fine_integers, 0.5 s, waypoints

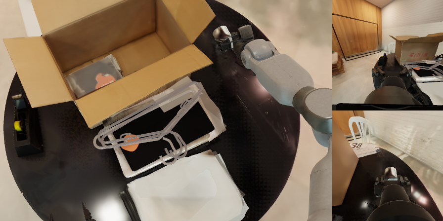R 757 -523 28, 70 -10 -71, -9 -99 5, 58. L 410 218 178, 95 -13 -29, -13 -99 1, 89. Camera 142 51 1294, 33 -18 -93, -47 -88 0
75686,-52288,2841,28284,-907,11587,5751,40967,21846,17827,24533,-1466,18110,8940

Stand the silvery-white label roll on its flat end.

66245,-49039,10657,28634,1244,13651,1684,40984,21409,17904,24481,-1434,17896,8940
